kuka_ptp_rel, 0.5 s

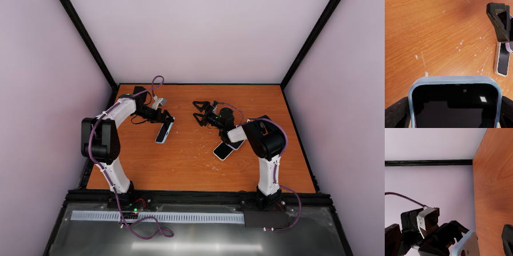R joints 28 118 52 66 -28 90, 428 6 145, 57 82 -2, -2 -1 -100, 89. L joints -5 108 80 -50 44 11, 374 150 119, 9 -71 -70, -39 -67 63, 75. Camera -118 0 851, 52 2 -85, 2 -100 -2

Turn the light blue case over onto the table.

R: PTP_REL {A1 -0.04, A2 0.17, A3 0.01, A4 0.38, A5 0.04, A6 0.06}
L: PTP_REL {A1 -2.27, A2 -0.58, A3 -13.50, A4 38.66, A5 7.50, A6 -35.68}
L: GRIP(33.9)
